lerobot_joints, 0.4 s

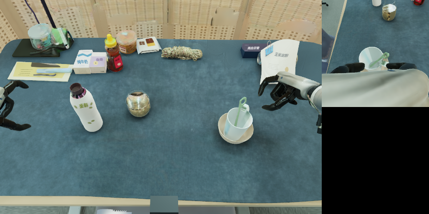R joints 40 -52 11 -104 -53 32 12, 412 -265 179, -5 74 -67, 100 0 -8, 42, tips -14 91 123, -25 127 142, -35 75 101, -46 77 80, -64 76 77. L joints -7 -65 -4 -96 83 84 1, 338 393 204, 48 -51 -72, 87 17 46, 96, tips 5 68 143, 14 154 145, 28 73 100, 37 82 77, 52 86 66. Camera 3 -3 715, 57 4 -82, 6 -100 -1
{"right_j1.pos": 39.8, "right_j2.pos": -52.2, "right_j3.pos": 10.6, "right_j4.pos": -104.4, "right_j5.pos": -53.0, "right_j6.pos": 32.1, "right_j7.pos": 12.2, "right_grip.pos": 42, "right_thumb_x.pos": -14.0, "right_thumb_y.pos": 91.0, "right_thumb_z.pos": 122.8, "right_index_x.pos": -25.2, "right_index_y.pos": 127.5, "right_index_z.pos": 141.8, "right_middle_x.pos": -34.9, "right_middle_y.pos": 74.9, "right_middle_z.pos": 101.2, "right_ring_x.pos": -46.1, "right_ring_y.pos": 76.9, "right_ring_z.pos": 80.4, "right_little_x.pos": -63.9, "right_little_y.pos": 76.0, "right_little_z.pos": 77.1, "left_j1.pos": -7.2, "left_j2.pos": -65.4, "left_j3.pos": -3.8, "left_j4.pos": -96.4, "left_j5.pos": 83.3, "left_j6.pos": 83.8, "left_j7.pos": 0.7, "left_grip.pos": 100, "left_thumb_x.pos": 5.2, "left_thumb_y.pos": 68.0, "left_thumb_z.pos": 143.2, "left_index_x.pos": 13.6, "left_index_y.pos": 154.1, "left_index_z.pos": 144.7, "left_middle_x.pos": 28.4, "left_middle_y.pos": 72.6, "left_middle_z.pos": 100.4, "left_ring_x.pos": 37.2, "left_ring_y.pos": 81.9, "left_ring_z.pos": 77.1, "left_little_x.pos": 52.2, "left_little_y.pos": 85.7, "left_little_z.pos": 66.4}

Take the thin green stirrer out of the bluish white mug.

{"right_j1.pos": 37.3, "right_j2.pos": -63.7, "right_j3.pos": 38.3, "right_j4.pos": -79.3, "right_j5.pos": -62.8, "right_j6.pos": -15.5, "right_j7.pos": 26.5, "right_grip.pos": 38, "right_thumb_x.pos": -14.2, "right_thumb_y.pos": 90.5, "right_thumb_z.pos": 123.5, "right_index_x.pos": -25.1, "right_index_y.pos": 128.3, "right_index_z.pos": 142.0, "right_middle_x.pos": -34.9, "right_middle_y.pos": 74.9, "right_middle_z.pos": 101.2, "right_ring_x.pos": -46.1, "right_ring_y.pos": 76.9, "right_ring_z.pos": 80.4, "right_little_x.pos": -63.9, "right_little_y.pos": 76.0, "right_little_z.pos": 77.1, "left_j1.pos": -7.2, "left_j2.pos": -65.4, "left_j3.pos": -3.8, "left_j4.pos": -96.4, "left_j5.pos": 83.3, "left_j6.pos": 83.8, "left_j7.pos": 0.7, "left_grip.pos": 100, "left_thumb_x.pos": 5.2, "left_thumb_y.pos": 68.0, "left_thumb_z.pos": 143.2, "left_index_x.pos": 13.6, "left_index_y.pos": 154.1, "left_index_z.pos": 144.7, "left_middle_x.pos": 28.4, "left_middle_y.pos": 72.6, "left_middle_z.pos": 100.4, "left_ring_x.pos": 37.2, "left_ring_y.pos": 81.9, "left_ring_z.pos": 77.1, "left_little_x.pos": 52.2, "left_little_y.pos": 85.7, "left_little_z.pos": 66.4}
